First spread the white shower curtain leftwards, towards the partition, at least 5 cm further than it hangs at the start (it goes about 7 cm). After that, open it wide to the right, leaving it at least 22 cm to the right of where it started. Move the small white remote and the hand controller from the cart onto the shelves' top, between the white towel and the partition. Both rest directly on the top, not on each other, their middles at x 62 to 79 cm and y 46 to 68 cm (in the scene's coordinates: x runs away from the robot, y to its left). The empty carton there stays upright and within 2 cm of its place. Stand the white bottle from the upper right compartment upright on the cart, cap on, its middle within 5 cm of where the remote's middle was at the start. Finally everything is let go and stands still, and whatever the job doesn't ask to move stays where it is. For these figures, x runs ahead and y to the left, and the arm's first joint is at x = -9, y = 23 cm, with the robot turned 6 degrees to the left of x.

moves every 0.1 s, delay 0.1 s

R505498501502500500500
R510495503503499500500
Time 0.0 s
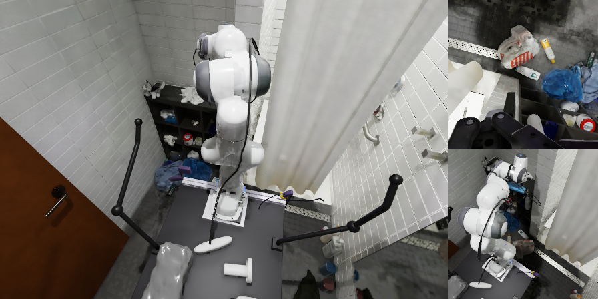C548 R499660492496599486400497505089e505572382

R524489506508499500500
R537482510513498500500
R555473513519497500500
R568467513524496500500
R577463512527495499500
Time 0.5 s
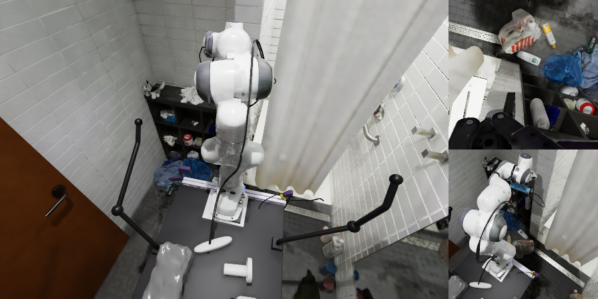C548 R509656497494600497400495504089e506572379

R580462511528494499500
R578462511528494499500
R576463512528494499500
R574464514528494500500
R573464515528495500500
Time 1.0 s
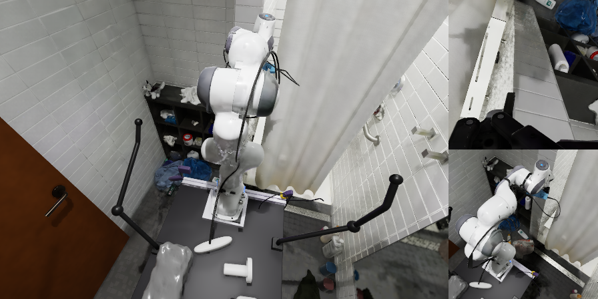C548 R539641503494595530400495497089e508573368

R574464516528495500500
R573463517528495500500
R571462520527494500500
R570461524526494499500
R569463531523495499500
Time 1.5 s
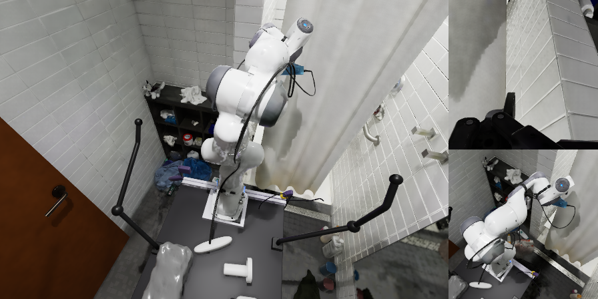C548 R567629508490579561401495490089e514574366

R569466536520496498500
R566471542515497497500
R564475547511498497500
R554481551506498496500
R546485553503498496500
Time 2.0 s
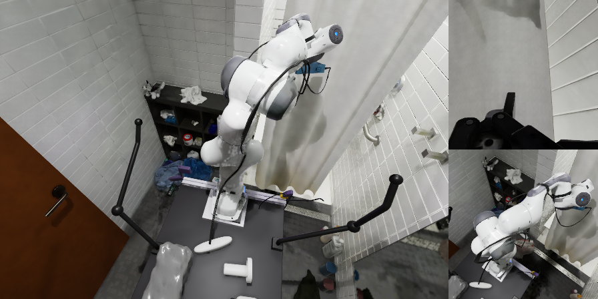C548 R591618517487562577401496486089e522573376

R534490552500498496500
R526493550499498496500
R518496541499499496500
R513496532499499496500
R506496521499499497500
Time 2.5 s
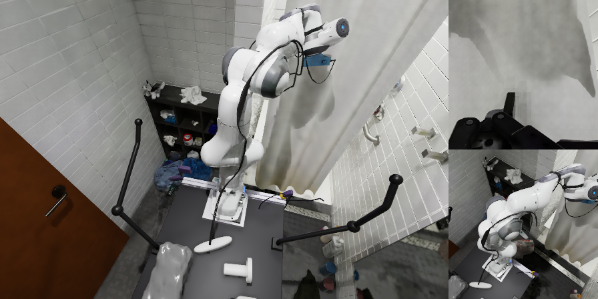C548 R600616532487561578401497486089e522574398

R499494513500498497500
R491494510
R484493509
R478493510
R475493511
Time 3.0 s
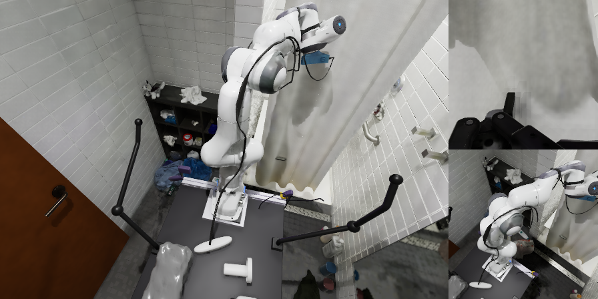C548 R599617536488562577401499485089e521575403

R472493510
R471494508
R470494505
R470494504
R474494502
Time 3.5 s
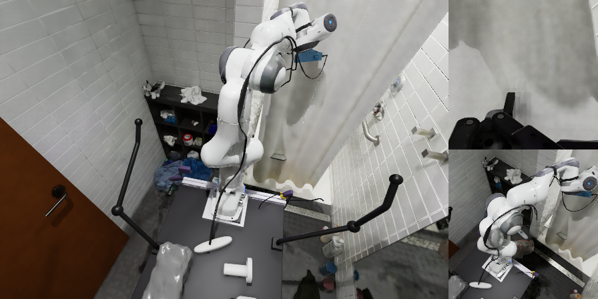C548 R592617541488563577401501484089e520575403

R477494501
R483494499
R488494498
R491494497
R492494497
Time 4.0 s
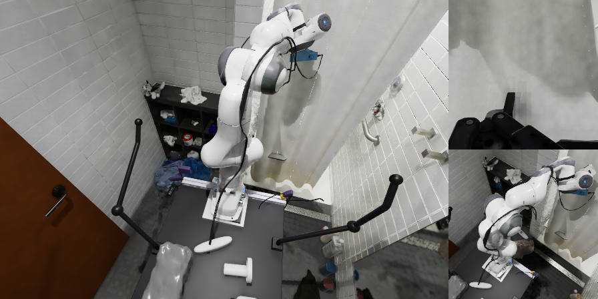C548 R587617542488562577401500484089e520574400

R493494497
R493495498
R494496498
R495497498
R497498499
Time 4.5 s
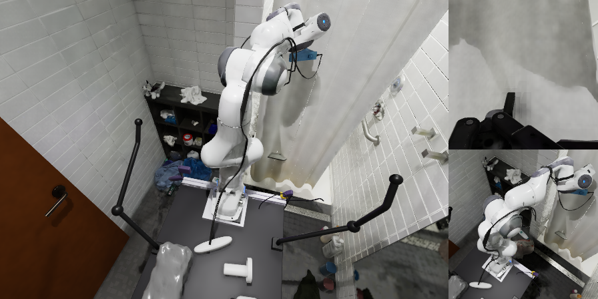C548 R586615541488562578401500484089e520574399

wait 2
R502502501
R502502501
R502502501
R502502501
R502502501
R502502501
R502502501
R502501501
R502501501
R502501501
R502500501
R502500501
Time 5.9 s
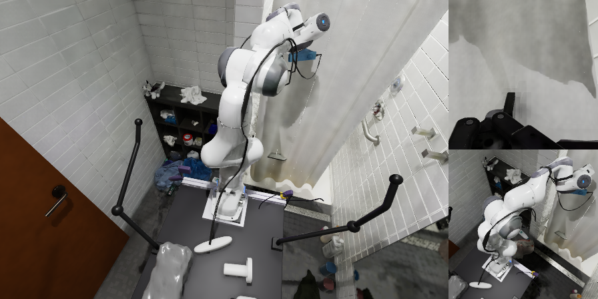C548 R585615541487562578401500484089e520574397

R502499500
R502499500
R502499500
R502499501500503500500
R503499502500505500500
R504499504499511500500
R503501506498516501500
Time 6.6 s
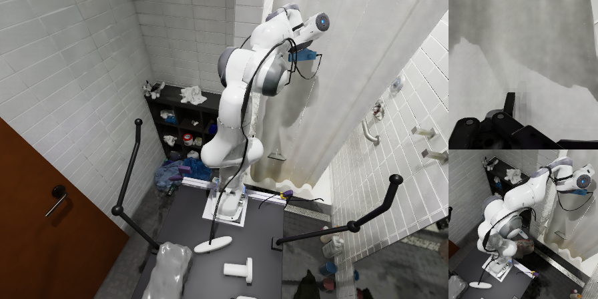C548 R587615542491562578401501488089e520574398

R503502508498523501500
R503502508498528501500
R503502506499528501500
R502503504500525502500
R509503499500519502500
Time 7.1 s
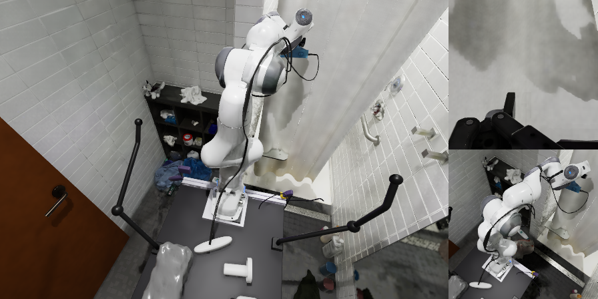C548 R589615546515564575402502518089e518574399

R518503494500515502500
R533503488500511501500
R545503483500509501500
R560503479500508500500
R572502477500508500500
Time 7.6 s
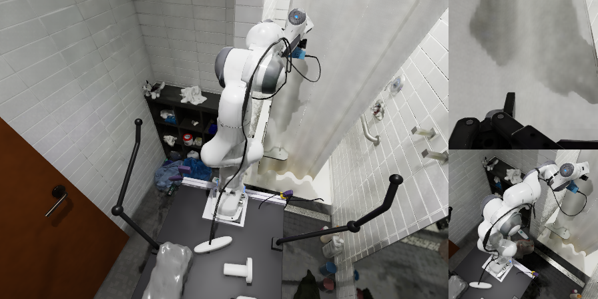C548 R596615544526564572406500534089e518574400

R580501477499507499500
R584501477498507499500
R585501479498506499500
R586501480498506499500
R586501481498506499500
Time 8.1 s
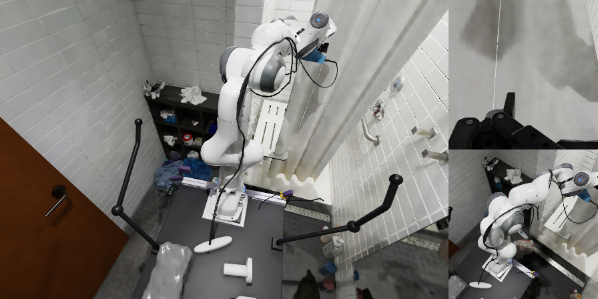C548 R623615534533564569410499544089e521576406

R587501482498506499500
R585500483498506499500
R583500484499506498500
R574500488499505498500
R565501491499504499500
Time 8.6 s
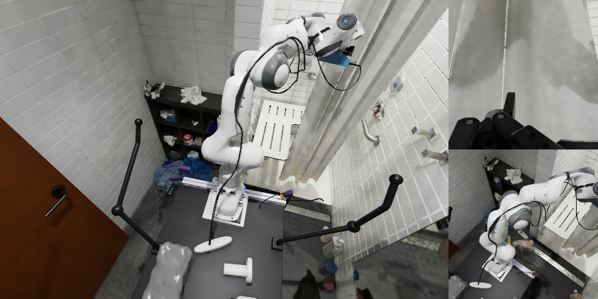C548 R653615524540564565415499553089e529582417

R548500491
R536499490
R516497482
R501495475500498499500
R486493463
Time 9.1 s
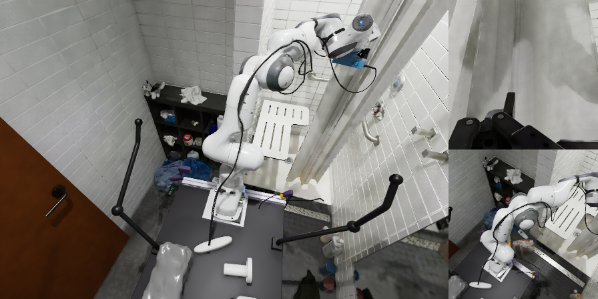C548 R668616518544565562418500558089e536587422

R475491452
R469491447
R465492449501497501500
R465497461501496502500
R469501472501496501500
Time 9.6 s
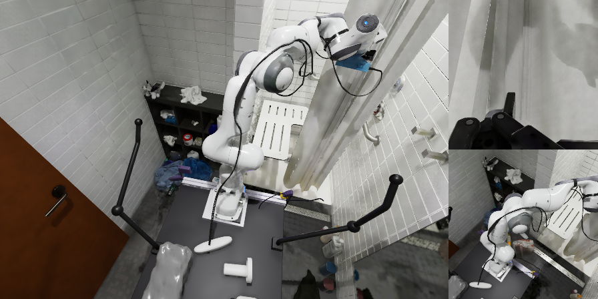C548 R665613504546565561419502559089e532581412

R476503483501496501500
R483505490501497500500
R487504494
R490503496
R491502497
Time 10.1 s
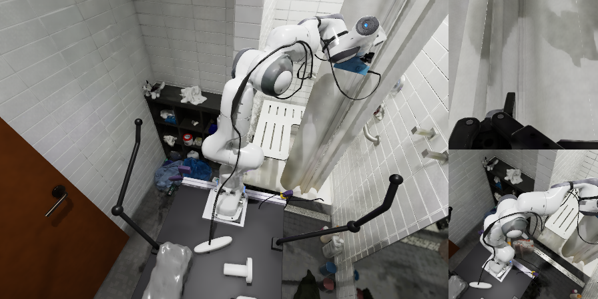C548 R661613499544565562418500558089e528577405

R492501496
R493500496
R495500496
R497499497
hold
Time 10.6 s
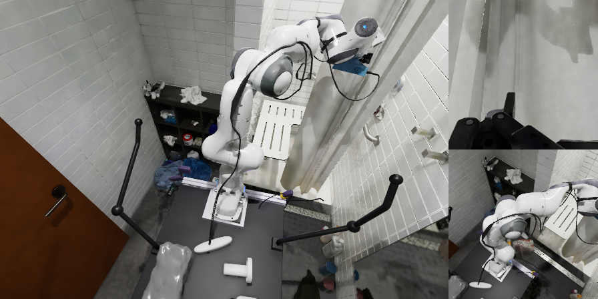C548 R659613498543564563417500556089e527576403

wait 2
R502501502
R502501501
R502501501
R502501501
R502501501
R502501501
R502501501
R499503496499500501478
R496505492499499502478
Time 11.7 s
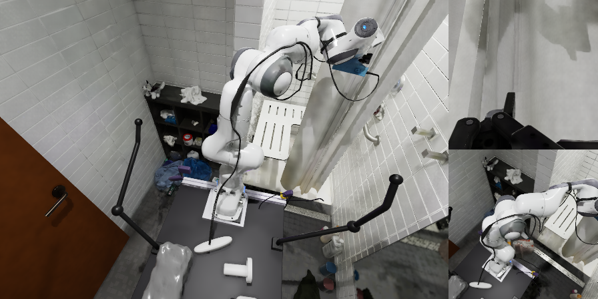C548 R658613498543564563417500556087e527576402

R487512479499497505481
R477518467499496508492
R462526450500493512500
R450530437500491514500
R440534427501489516500
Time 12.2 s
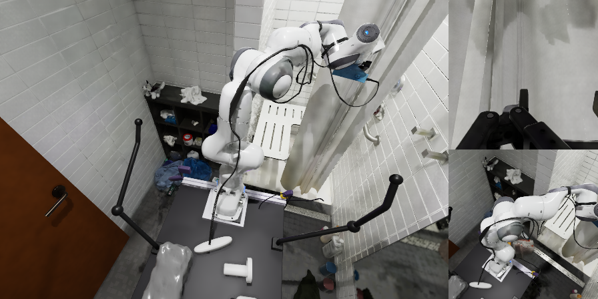C548 R656620489539569561417497555066e525575396

R433535422501489516500
R429536422501490515500
R427536423501491514500
R426535426500492512500
R427535428499493511500
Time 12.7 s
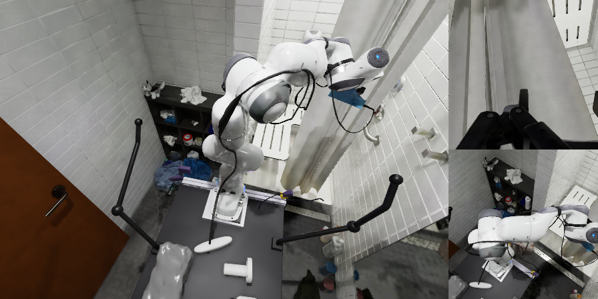C548 R638636461521576561414484549066e517573372

R427534429498494509500
R428533429497496509500
R429533429496498508500
R430532429495500508500
R431532430494501508500
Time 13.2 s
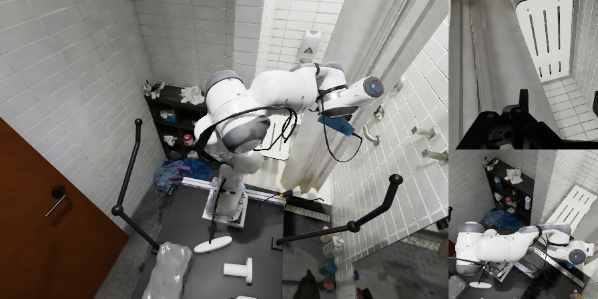C548 R617652433508582557414477546066e502578353

R431532430493503508500
R431532430492504509500
R432532430491505509500
R432532431490506510500
R433532431490507511500
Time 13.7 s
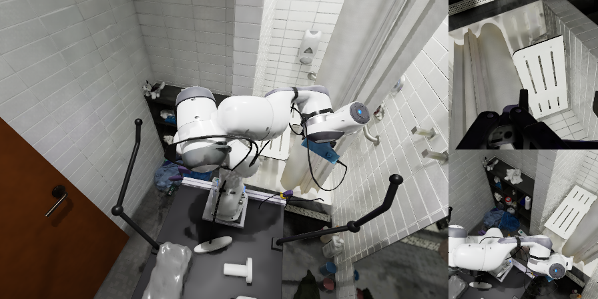C548 R595667406499588547418472550066e481586346

R433531432490509511500
R433531432490510512500
R433530432491511512500
R433530432492511513500
R432529433493512513500
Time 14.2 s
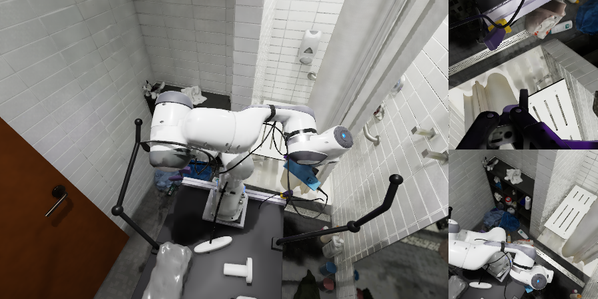C548 R572680380488593534427469561066e462593353

R431528434495512513500
R430526435496513513500
R429525435496513513500
R427524436496514512500
R426523437496514512500
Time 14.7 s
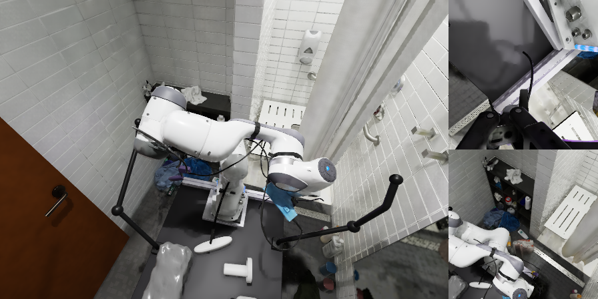C548 R548692354478593528443464574066e451596366

R423521438495514512500
R421520439494514511500e497496535
R421517441493514510500e498497534
R421515443492514509500
R428513450493512507500
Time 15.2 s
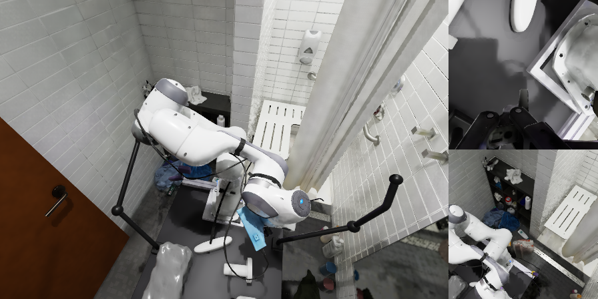C548 R521701330471593523460466585066e448597378

R434512456493511505500
R446513466494509503500
R454513473495507502500
R466512483496505502500
R475510489498504501500
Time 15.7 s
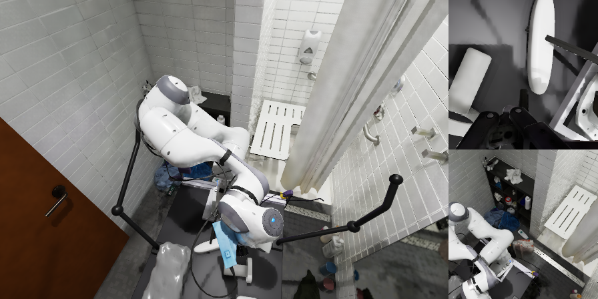C548 R502707317469593518470473592066e447598386

R483506494499503501500e502498504
R488503497e502498503
R490500498
R492499498
R492499498
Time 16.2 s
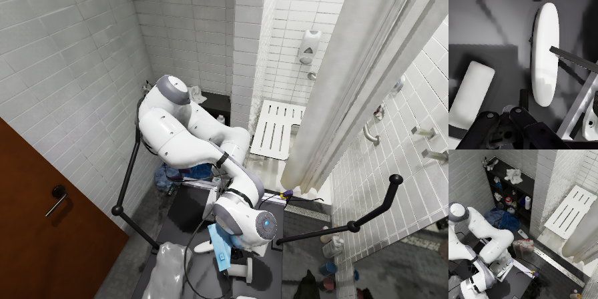C548 R499709315469593517471474592066e447598387

R492499498
R492499498
R493499498
R495499498
R498500499
hold
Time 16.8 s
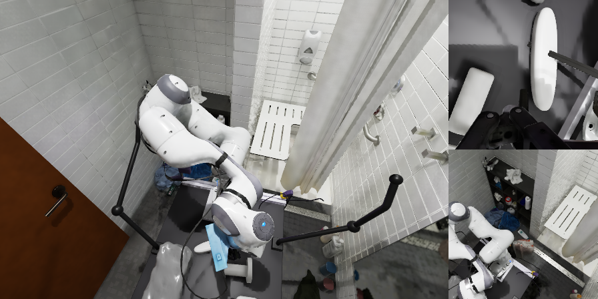C548 R496709315469593517474474593066e447598388

hold
hold
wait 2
R500505501
R498510502
R494523505500500501500
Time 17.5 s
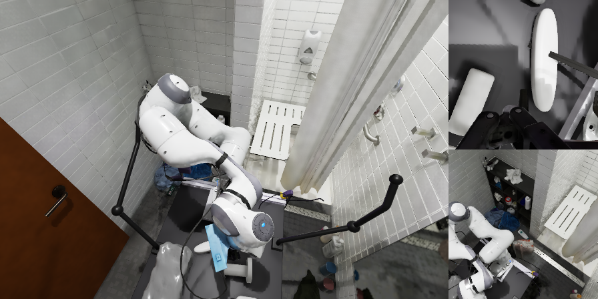C548 R496710315469593517473474593066e448597387

R491535507500500502500
R488546511
R487552513500500503500
R487550513500501503500
R488546512499501503500
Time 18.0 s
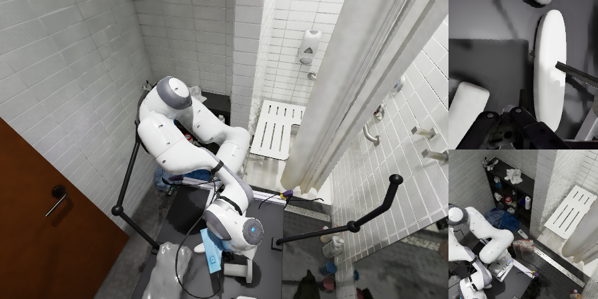C548 R491723316469593517473474593066e449596384

R491538510499501503500
R493531508499501503500
R496525507
R497521504
R498518502
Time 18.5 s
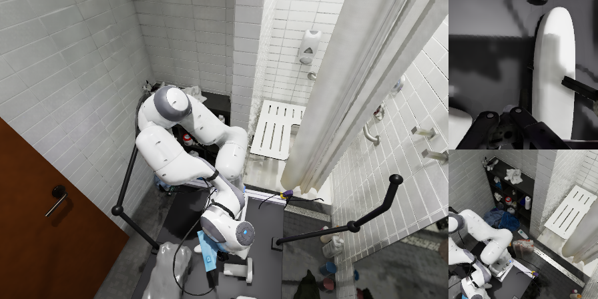C548 R486737320467593518473473592066e449596376

R498516501
R499513500
R500511500
R502508499
R503505498
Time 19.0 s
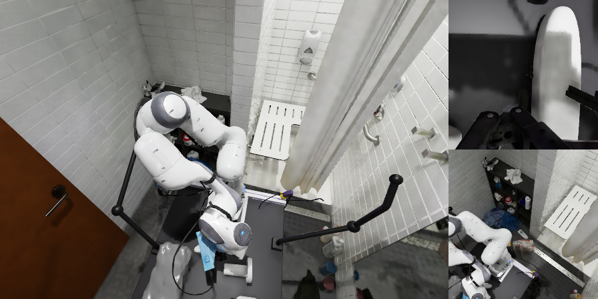C548 R484742321467593518473472592066e448598373

R504503498
R505502498
R505501498
R505501498
R505501499
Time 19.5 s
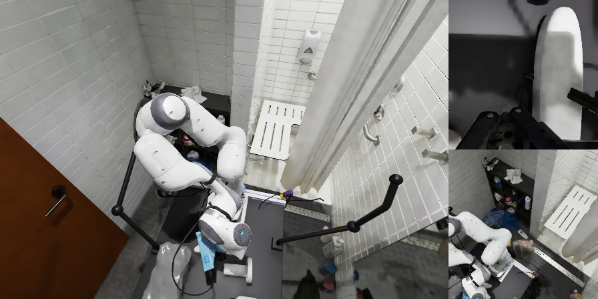C548 R484743321466592518474473593066e448598372

R504501499
R502501500
hold
hold
hold
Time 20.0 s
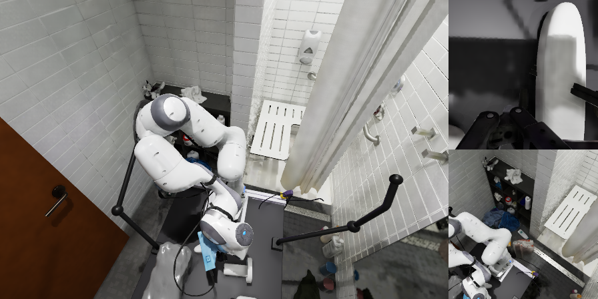C548 R485743321466592517474473593066e448598371

R500500500500500499460
R500500500500500499460
R500500500500500499460
R500500500500500499460
R500500500500500499460
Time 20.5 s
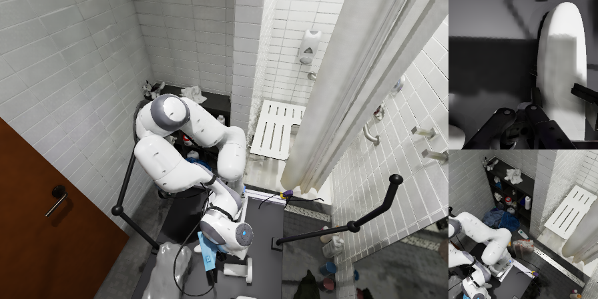C548 R485743321466592517474474593045e448598371

R500500500500500499460
R500500500500500499460
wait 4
R500495499
R500490498
R501477494
R502465492
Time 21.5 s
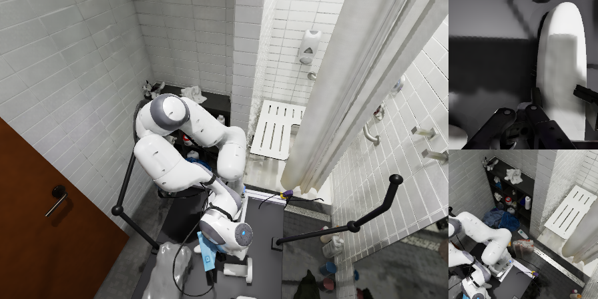C548 R485742320467593516475475593045e448598372

R502459494502499501490
R501459498502499502490
R512459504504498503490
R523459509506497503490
R545457514508493504490
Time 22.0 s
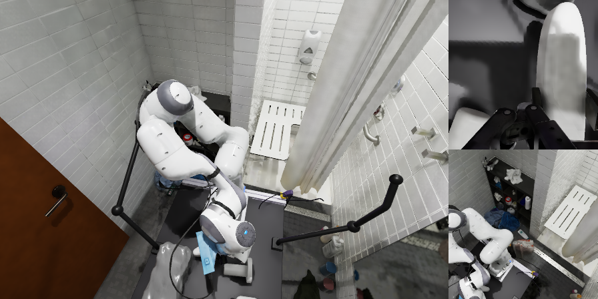C548 R487728315467593515475476594045e451594379

R561456517510490504490
R571460523510487505490
R574464527509484506490
R565470530507484507490
R556474531505484508490
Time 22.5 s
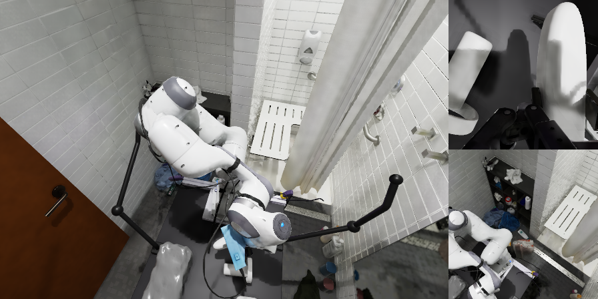C548 R510715320463591518464468588045e454592373

R542480530504486508490
R531484528503488507490
R520489523503491507490
R512492520502493506490
R504494515502496506490e511495491
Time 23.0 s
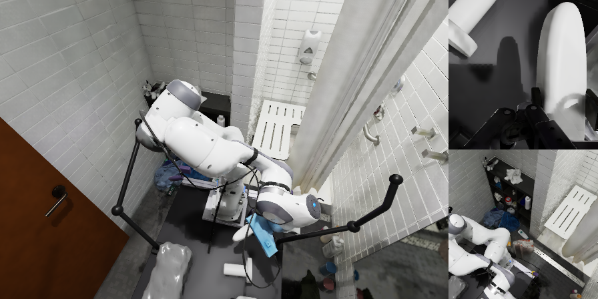C548 R526709328458590514451464580045e459590364

R500496512501498505490e508496494
R498497511501499505490
R499497511501500504490
R499497510501500504490
R499497510501500504490
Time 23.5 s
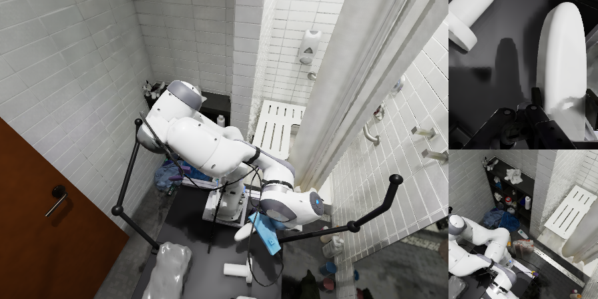C548 R527708329456589513450464578045e460590362

R499497509501499504490
R500498507501499503490
R499500504
hold
hold
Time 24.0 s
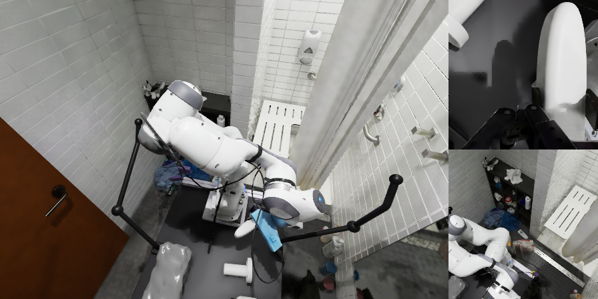C548 R527708331453587514450461578045e461589362

hold
hold
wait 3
R505499504500498500490
R510497509500496500490
R521495523500488501490
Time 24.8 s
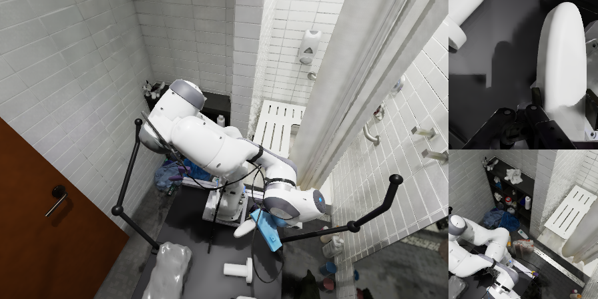C548 R526708332452587514450461577045e463589361

R529493536500481503490
R536492558499471505490
R539491573499464506490
R534492585498458507490
R528493590498455507490
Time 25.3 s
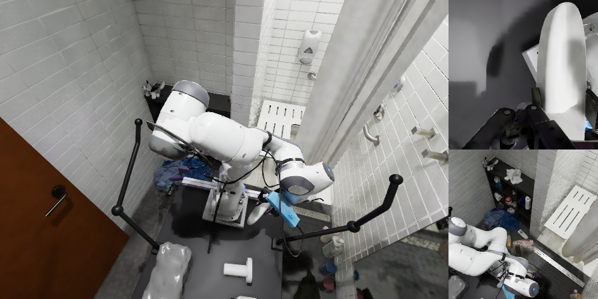C548 R539705350449586500431458559045e471586355

R518495593499453506490
R512496593500452505490e577481492
R505498594502452502490e573483502
R501499595504451500490
R494499595505451498490
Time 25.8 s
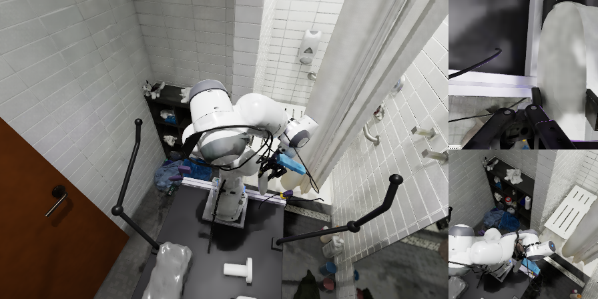C548 R545703387453583470412454510045e494581349

R490498596506450497490
R485497596506451496490
R481497597507451495490
R476497597506452495490
R472498597505452494490
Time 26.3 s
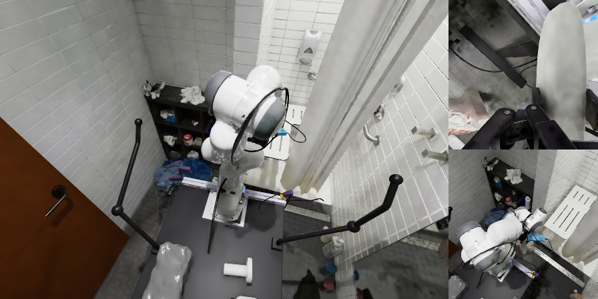C548 R537702423482588457421461453045e511575360

R468499598504453495490
R465500599503453495490
R462501599502454496490
R461502600502455497490
R460503601501456498490
